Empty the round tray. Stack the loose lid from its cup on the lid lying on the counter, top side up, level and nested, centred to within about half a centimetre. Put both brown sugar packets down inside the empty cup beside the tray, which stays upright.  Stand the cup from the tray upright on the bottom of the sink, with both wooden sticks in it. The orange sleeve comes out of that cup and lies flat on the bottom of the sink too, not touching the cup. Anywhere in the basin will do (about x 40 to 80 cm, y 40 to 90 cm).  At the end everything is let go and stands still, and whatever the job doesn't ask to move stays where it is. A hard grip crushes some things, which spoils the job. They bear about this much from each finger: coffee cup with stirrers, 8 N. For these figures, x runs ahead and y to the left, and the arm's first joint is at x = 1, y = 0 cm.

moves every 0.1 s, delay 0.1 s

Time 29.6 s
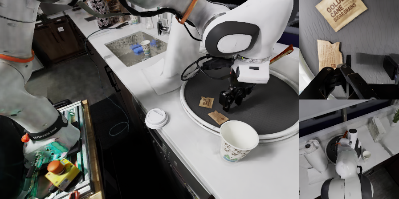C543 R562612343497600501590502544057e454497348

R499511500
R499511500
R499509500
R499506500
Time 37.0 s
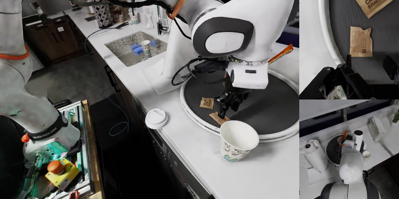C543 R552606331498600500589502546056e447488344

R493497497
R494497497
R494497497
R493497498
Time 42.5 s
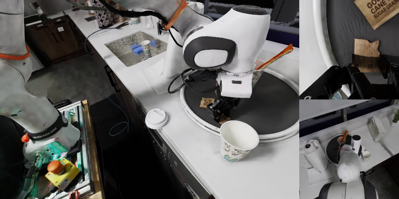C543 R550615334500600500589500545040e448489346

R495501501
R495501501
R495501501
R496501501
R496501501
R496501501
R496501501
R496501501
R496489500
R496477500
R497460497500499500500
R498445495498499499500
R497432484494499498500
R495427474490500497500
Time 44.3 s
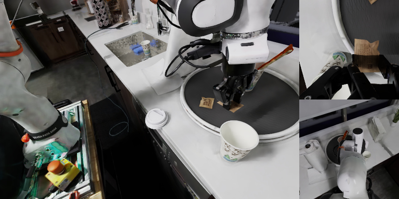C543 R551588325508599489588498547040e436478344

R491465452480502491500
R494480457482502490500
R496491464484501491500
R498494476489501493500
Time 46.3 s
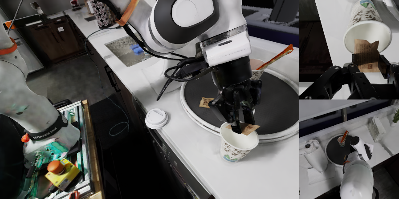C543 R546582301523587456589500546040e428472343

R506496497
R504498498
R502499499
hold
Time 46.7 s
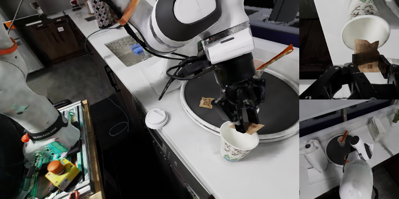C543 R548581300524586454589500546040e428473343

hold
hold
hold
hold
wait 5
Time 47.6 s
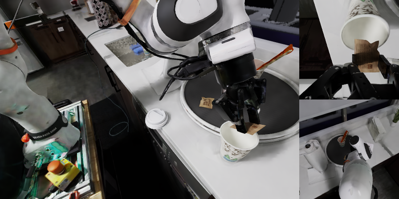C543 R548581300523586454589500546040e429473344

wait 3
R498508502
R496517503
R495523503
R496526503
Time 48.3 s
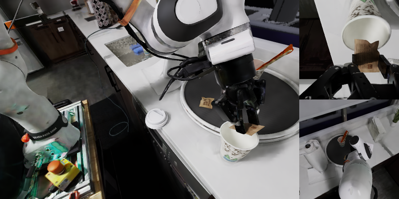C543 R547582300522586454589501545040e429473344

R499527503
R501526502
R502519502501498498500
R502518502501498498500
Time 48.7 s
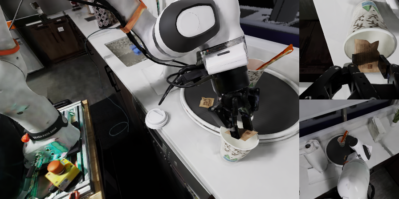C543 R546588300521586453589502545040e432475345

R501516501502498498500
R501516501502498497500
R501514501502499497500
R501514500
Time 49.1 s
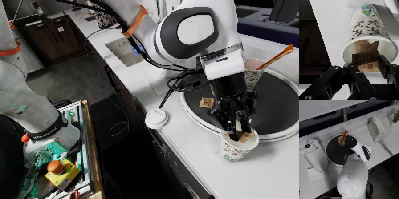C543 R547591301522586453589502545040e433476346

R501514499
R501515499
R501515499
R501513499
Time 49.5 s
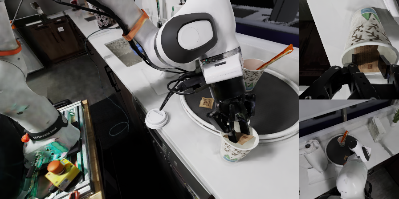C543 R547594301522586453589502545040e434477347

R501510498
R501507498502498498505
R501506498502498498505
R501505498502499498505
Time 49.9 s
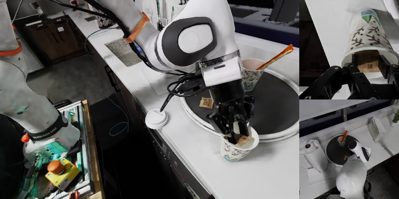C543 R547595301522585453589502545042e435478347

R500506498
R500505499
R500504500
R500503501
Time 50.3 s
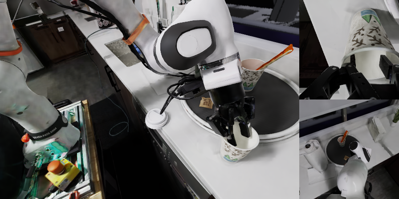C543 R547596300523586454589500545045e436478347

R500501502
hold
hold
hold
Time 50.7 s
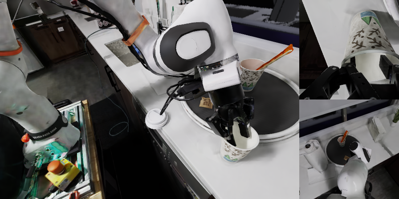C543 R547597300524586455589500546045e436478347

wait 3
R500485500
R500471500
R499460510502504501500
R496453519505509501500
R494463533509515502500
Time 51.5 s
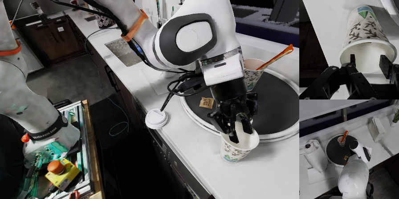C543 R548591301524586455590498544045e433476346

R492476544513520502500
R492488550514523502500
R492496551514524502500
R493503551514525502518
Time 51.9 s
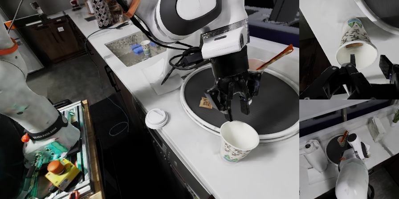C543 R546583312517591462596493527045e429473345

R494507550514525502518
R495513549514525503515
R496518548513525503506
R498516536509519503500
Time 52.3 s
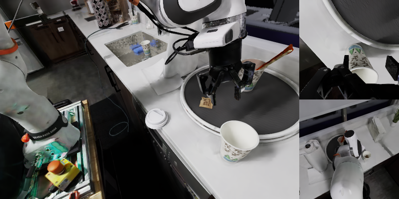C543 R544585327509596474600491503064e430474347

R499520534509518503500
R498523536510519503500
R498521533509517503500
R499524534509517503500
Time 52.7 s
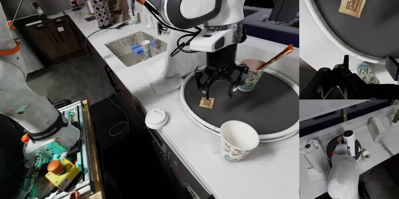C543 R544591336505598483598492484064e432476349

R499524534509516502500
R499523532508515502500
R501518526506512502500
R503516522506511501500
